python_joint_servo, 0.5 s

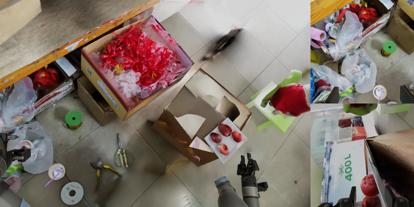R joints -158 -136 -103 48 145 90, 339 -814 379, 97 -21 -12, -8 19 -98, 46. L joints -45 -52 -111 -85 70 40, 371 276 603, 48 0 -88, 1 -100 0, 87. Camera 157 17 1525, 38 -27 -89, -9 -96 25
right.servo_j([-2.749, -2.373, -1.802, 0.831, 2.522, 1.564])
right.gripper.move(0.046)
left.servo_j([-0.782, -0.910, -1.945, -1.484, 1.227, 0.706])
left.gripper.move(0.087)

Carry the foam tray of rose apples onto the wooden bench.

right.servo_j([-2.774, -2.510, -1.819, 1.185, 2.607, 1.564])
right.gripper.move(0.045)
